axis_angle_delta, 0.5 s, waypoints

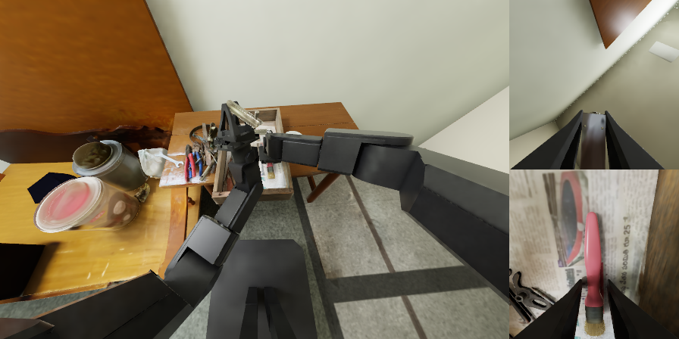R 584 -42 21, 16 0 -99, 4 -100 1, 36. L 514 82 358, 54 18 83, -70 64 31, 30. Base. Camera 214 27 574, 51 0 -86, -1 -100 -1

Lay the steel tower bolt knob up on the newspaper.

right position: 0.7 0.6 10.7; rotation: 0.79 0.16 0.59 15.5; gripper: 3.8
left position: 3.4 -0.3 -3.4; rotation: 0.62 0.77 -0.15 15.2; gripper: 0.0
base: 0.0 0.0 0.0
